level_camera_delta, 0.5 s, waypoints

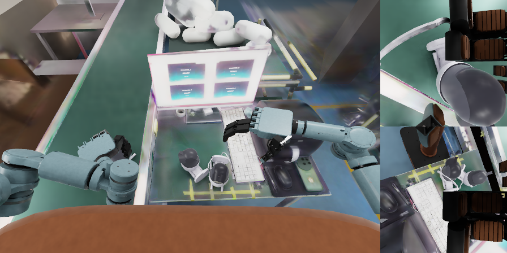R 205 533 327, 2 99 -17, 67 -14 -73, 123, tips -78 -50 122, -114 -187 106, -91 -203 100, -14 -81 60, 5 -91 52. L -285 606 351, 22 98 -1, -84 20 50, 108, tips -78 60 116, -102 181 108, -77 193 105, -12 82 61, 8 91 52. Base. Camera 803, -1 79 62, 100 1 0

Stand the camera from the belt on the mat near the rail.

R500500500500500500499t500499500i500500500m500500500r500500500l500500500 L500503500500500500478t502507497i510480506m509479507r500500500l500500500 B500500500
